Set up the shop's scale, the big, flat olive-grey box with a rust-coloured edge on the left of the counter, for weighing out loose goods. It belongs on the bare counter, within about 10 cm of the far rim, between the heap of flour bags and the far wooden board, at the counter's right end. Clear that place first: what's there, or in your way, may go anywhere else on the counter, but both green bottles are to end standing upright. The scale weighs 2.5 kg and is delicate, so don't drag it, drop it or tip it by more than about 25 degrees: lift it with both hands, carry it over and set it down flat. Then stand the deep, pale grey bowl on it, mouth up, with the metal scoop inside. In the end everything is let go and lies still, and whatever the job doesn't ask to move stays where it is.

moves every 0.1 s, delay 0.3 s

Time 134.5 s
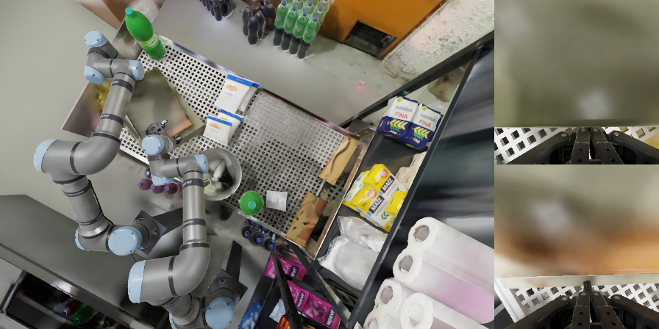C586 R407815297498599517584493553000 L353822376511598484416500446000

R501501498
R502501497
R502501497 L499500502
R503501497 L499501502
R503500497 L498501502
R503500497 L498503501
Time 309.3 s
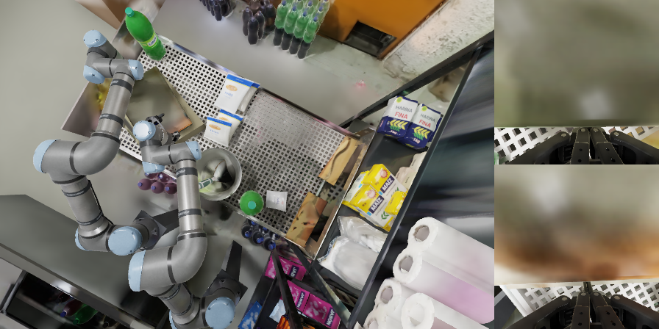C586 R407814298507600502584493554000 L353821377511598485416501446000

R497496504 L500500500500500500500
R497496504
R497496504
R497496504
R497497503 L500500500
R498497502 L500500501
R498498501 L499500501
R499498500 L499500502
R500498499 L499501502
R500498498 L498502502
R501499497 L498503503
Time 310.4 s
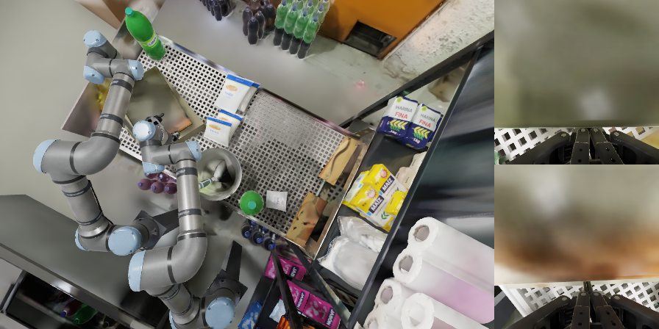C586 R407814298506600502584493553000 L353822377511598485416501446000

R501499497 L497503503
R502499496 L497502503
R502499497 L497502502
R502499497 L497502502
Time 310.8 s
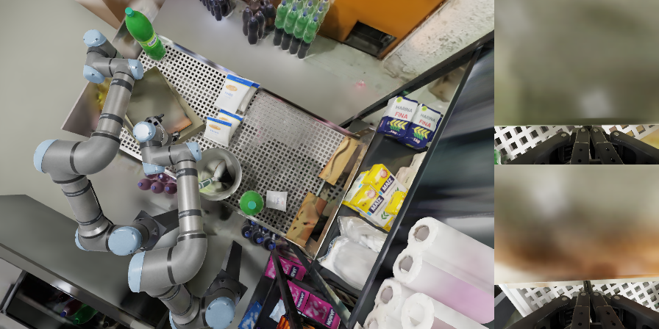C586 R406814298506600503584493554000 L353821377511598485416501446000

R502499498 L497502501
R501499499 L497503501
R501498499 L498503501
R501498499 L498502500
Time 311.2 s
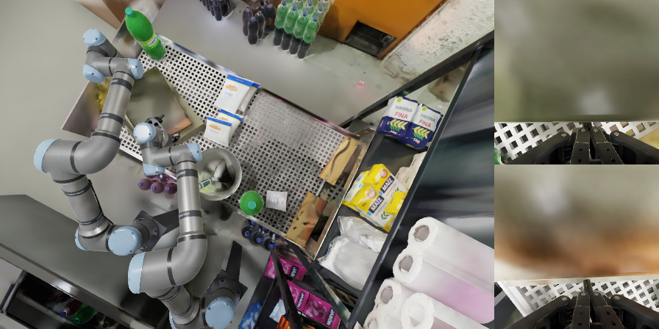C586 R407814297506600503584493554000 L353821378511598485416501446000

R500498500
hold
hold
hold
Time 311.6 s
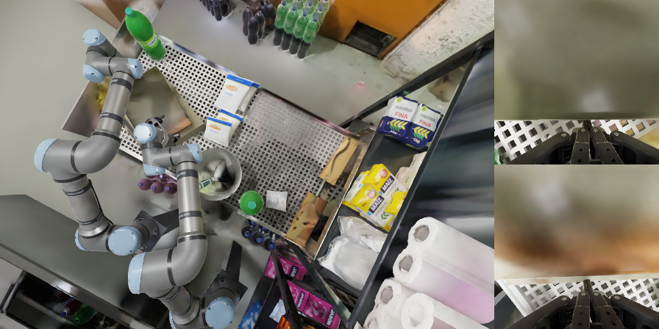C586 R407814297506600503584493554000 L352822378511598485416501446000

hold
R500494500499500500540 L501494500500500500529
R500489500499500500540 L501488500500500500529
R500483500500500500540 L501482500500500500529
R500480500500500500540 L501476501500500500529
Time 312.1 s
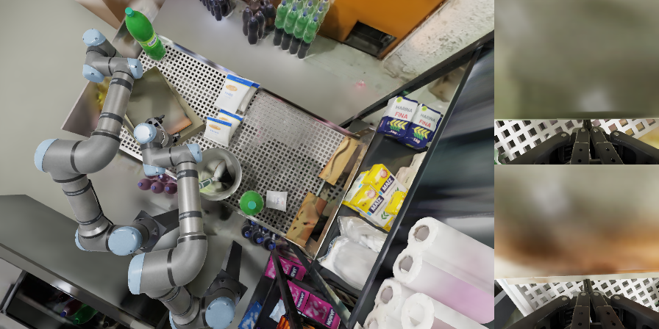C586 R407814297506600503584493554000 L352822378511598485416501446000

R500478500500500500531 L501473501501500500520
R500481500500500500516 L501476501501500500506
R500481500500500500540 L501476501501500500529
R500480500500500500540 L501475501501500500529
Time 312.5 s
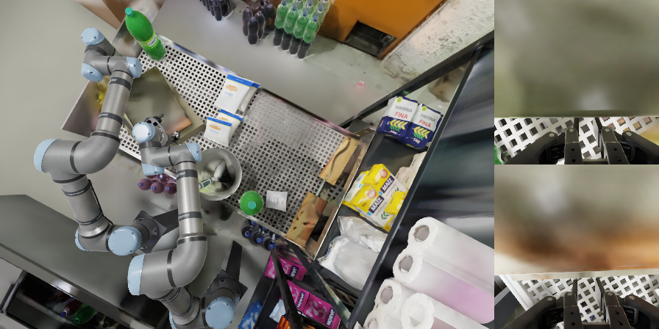C586 R407811297506600503584493554027 L352820378511598484416501446023

R500479501500500500540 L501474501500500500529
R500478501500500500540 L501473501500500500529
R500477501500500500531 L501472501500500500519
R500481500500500500517 L501476501500500500506
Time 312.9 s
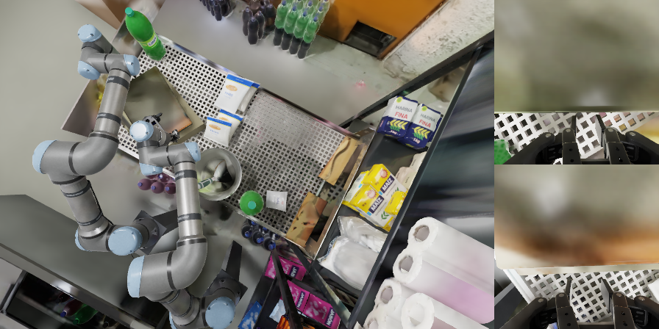C586 R407805297506600503584493554050 L352814378511598485416501446034

R500486500 L501478501501500500529
R500491500 L501481501501500500529
R500495500 L501483501501500500529
R500498500 L501484501501500500529
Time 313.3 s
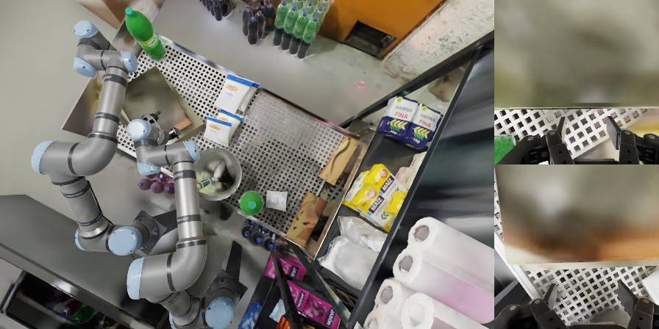C586 R407800297506600503584493554085 L352808378511598484416501446058

L501486501500500500519
L501487501500500500505
L501488500
L501489500
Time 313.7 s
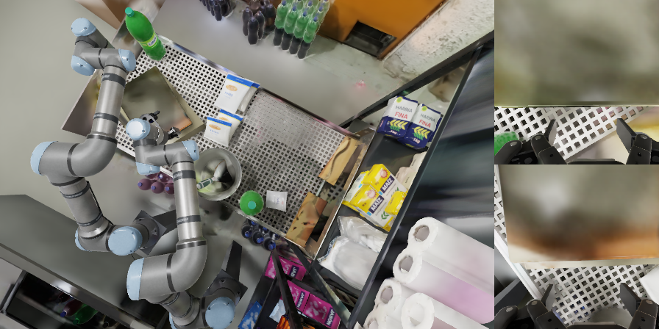C586 R407799297506600503584493554087 L352805378511598484416501446084

L501490500
L501490501
L501490501
L501491501
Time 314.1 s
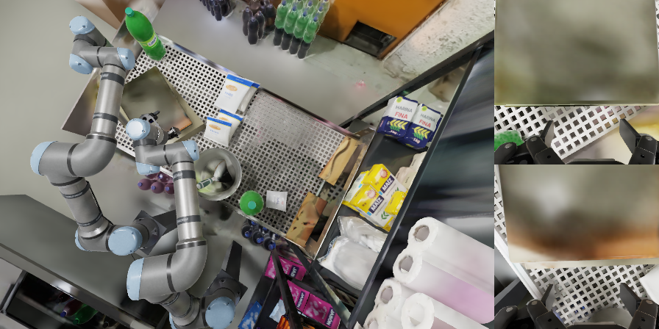C586 R407799297506600503584493554087 L352803378511598484416501446087

L501492501
L501492501
L501492501
L501492500
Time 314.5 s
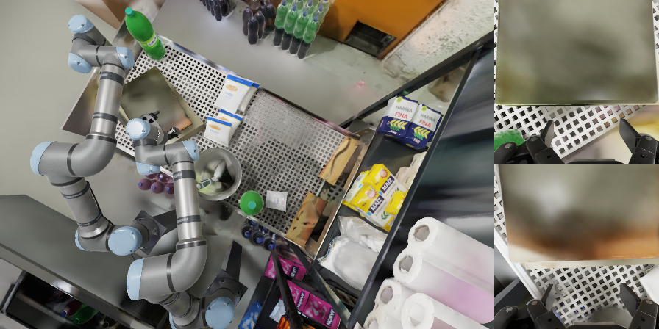C586 R407799297506600503584493554087 L352801378511598484416500446087

L501492500
L501492500
L501492501
L501492501
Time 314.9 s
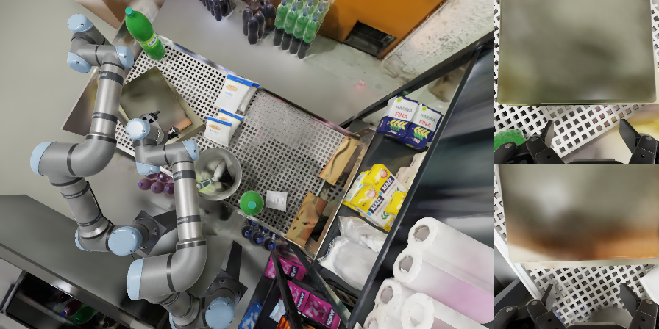C586 R407799297506600503584493554087 L352800378511598484416500446087

L501493501
L501494501
L501495500
L501495500
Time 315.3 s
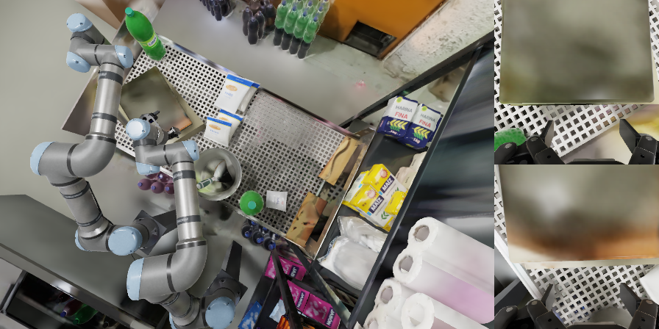C586 R407799297506600503584493554087 L352799378511598484416501446087

L501496500
L501497500
hold
hold
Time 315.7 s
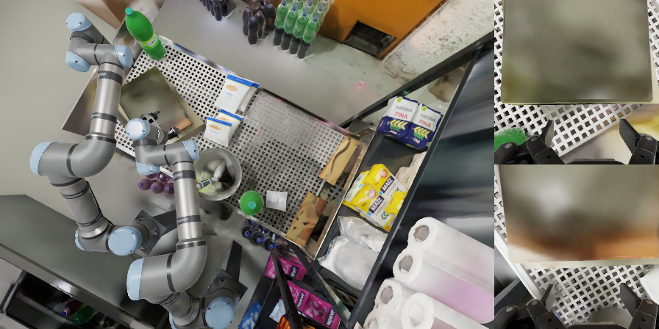C586 R407799297506600503584493554087 L352798378511598484416501446087

hold
hold
hold
hold
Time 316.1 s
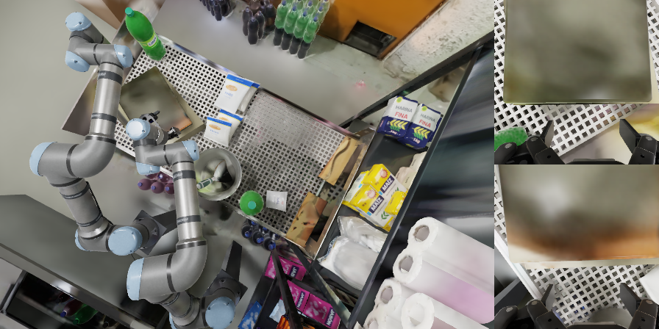C586 R407799297506600503584493554087 L352798378511598485416501446087

L500502500500497500500
L501502499499493500500
L502503499498488499500
L504503498497482499500
L504504497496477498500
L505506496494472498500
L506506496493468498500
L507507496492465498500
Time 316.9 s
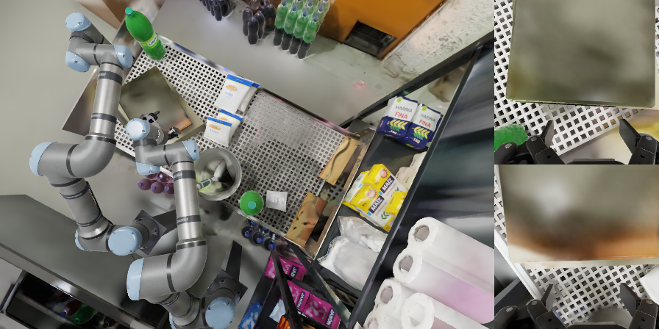C586 R407799297506600503584493554087 L353798378513598484421501439087

L508508495490461498500
L508509495488459498500
L509509495487456498500
L509508495486454498500
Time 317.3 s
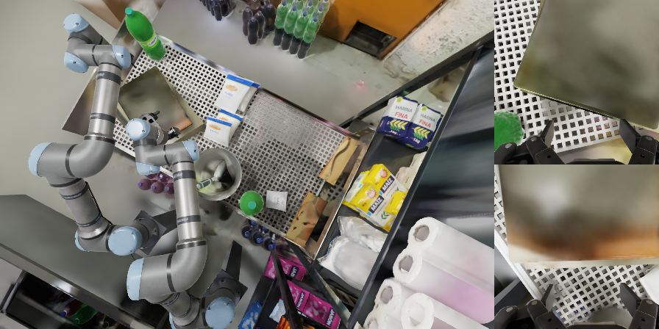C586 R407799297506600503584493554087 L355798377519597484439498421087

L509508495484453498500
L509507495483453499500
L509507496482453499500
L509507496481453499500
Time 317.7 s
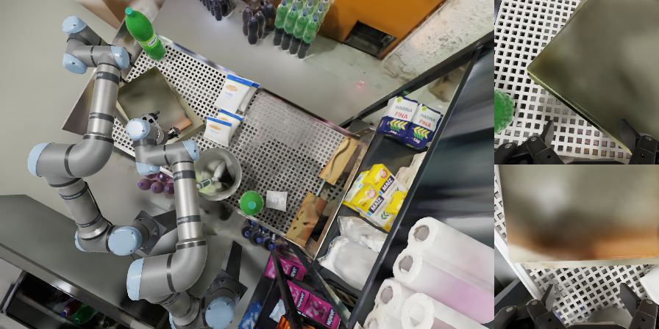C586 R407799297506600503584493554087 L357800376527595482471490405087

L508506496480454499500
L508506497480455499500
L507505497480457499500
L507504497480459499500
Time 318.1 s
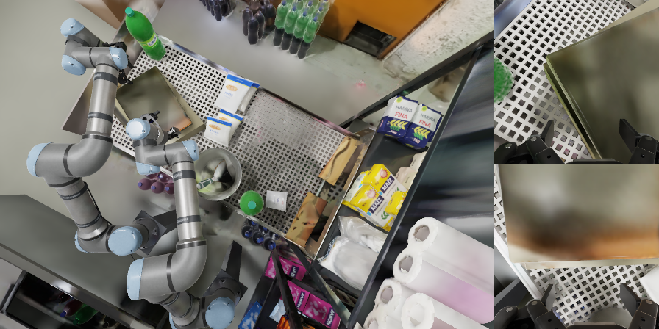C586 R407799297506600503584493554087 L360801375535592481509477403087

L506504497481462499500
L506504498482465499500
L505503498483469499500
L504503499485473499500
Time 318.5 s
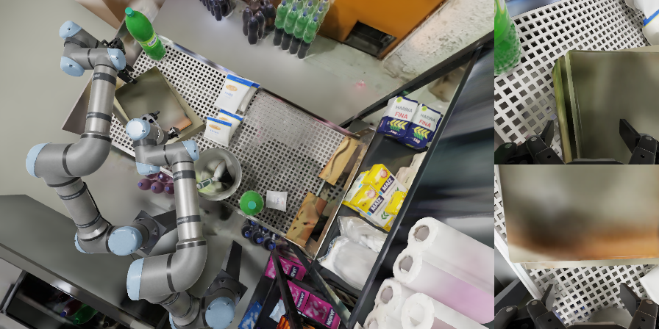C586 R407799297506600503584493554087 L362801375543588481542462418087

L503503499486477499500
L502503499489482499500
L501503499492487499500
L500503499495491499500
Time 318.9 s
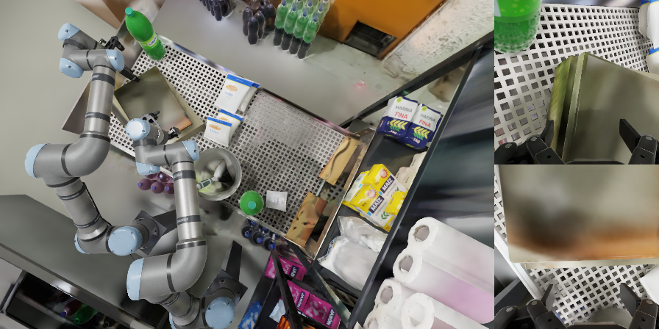C586 R407799297506600503584493554087 L363801374548586481560452436087

L500503499497495500500
L499503500498497500500
L499502500
L499502500
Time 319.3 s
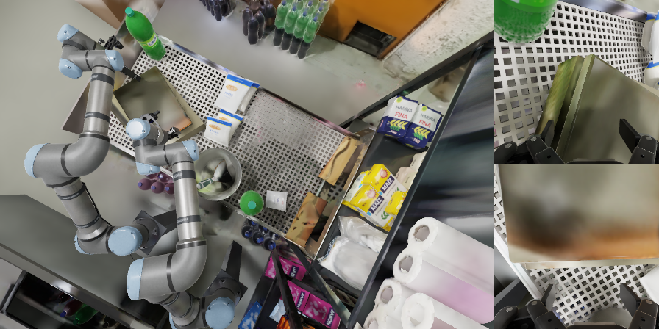C586 R407799297506600503584493554087 L364801374552584481568447450087

L499502500
L499502500
hold
hold
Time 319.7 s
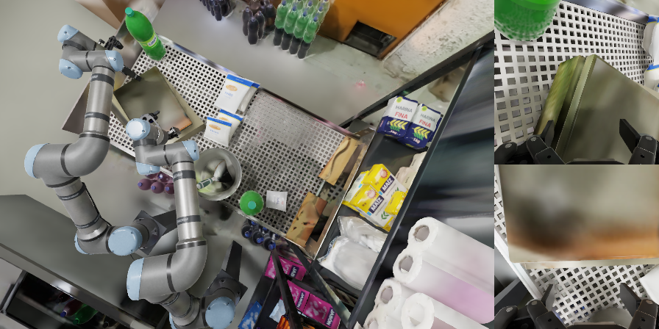C586 R407799297506600503584493554087 L364802374552583481569446452087

hold
hold
hold
R500500501500499500500
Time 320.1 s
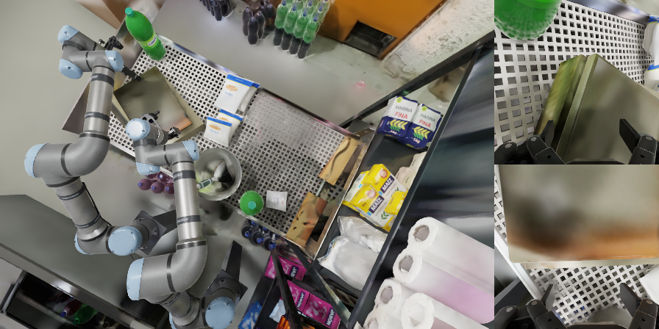C586 R407799297506600503584493554087 L364802374552583481569446452087

R500501502501496500500
R499503505503491500500
R499504508504486500500
R498507510506480500500
R498507513508475500500
R497507515510470499500
R497506517512465499500
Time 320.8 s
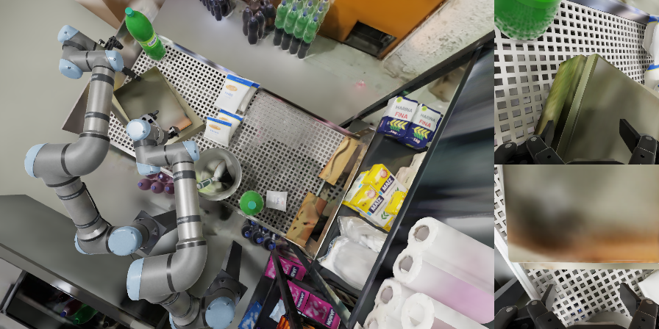C586 R407799298506600505581493559087 L364802374552583481569446452087

R497506517513462497500
R497505517515459496500
R498504516516457494500
R498503515516456493500
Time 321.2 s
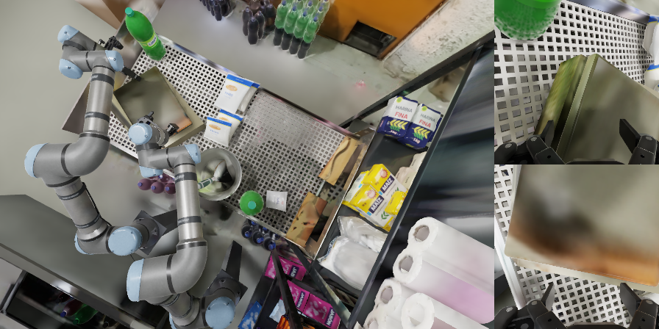C586 R406802301504599514564487576087 L364802374552583481569446452087

R498502514517456491500
R498500512517456489500
R499499510517458488500
R499497508517460487500
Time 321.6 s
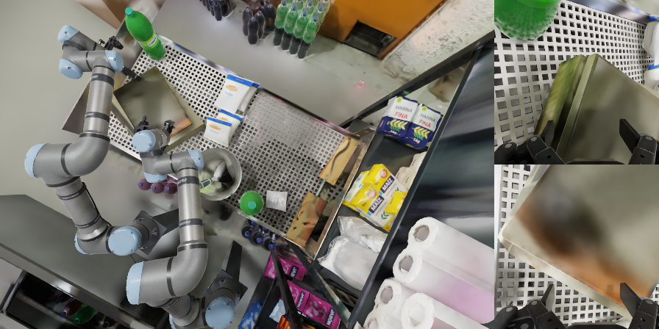C586 R405804305500596527534475591087 L364802374552583481569446452087

R499496506516463487500
R500495504515466487500
R500494503514470487500
R500494502512474488500
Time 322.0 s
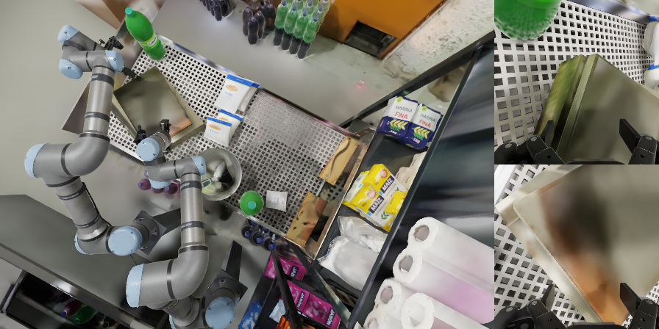C586 R405804308497592540497460592087 L364802374552583481569446452087

R500495501510480490500
R500495500508485493500
R500496500505491496500
R500497500503495498500
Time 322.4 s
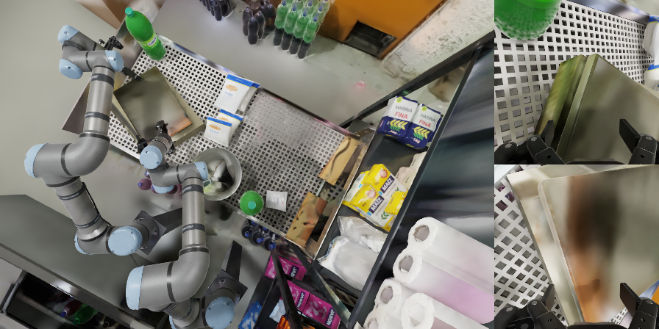C586 R405803309495587548472453583087 L364802374552583481569446452087

R500497500502497499500
R500497500
R500497500
R501498500
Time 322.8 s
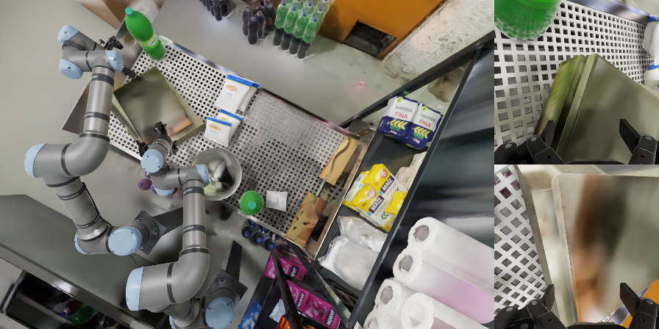C586 R405803309494585553460450576087 L364802374552583481569446452087

hold
hold
hold
hold
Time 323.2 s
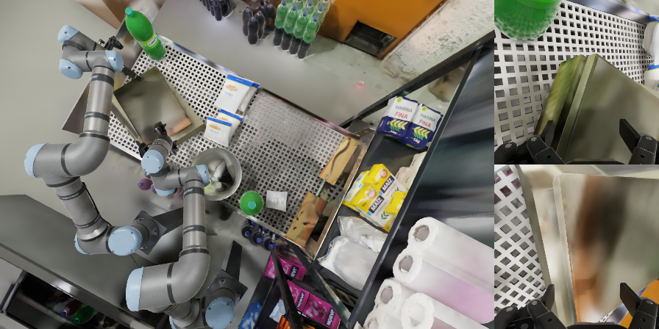C586 R405802309494584553458449575087 L364802374552583481569446452087

hold
R499503501 L500503499
R499506501 L501505498
R498508502 L501507498
R498510502 L501508498
R498512502 L501508498
R498511502 L501508498
R498510502 L501507498
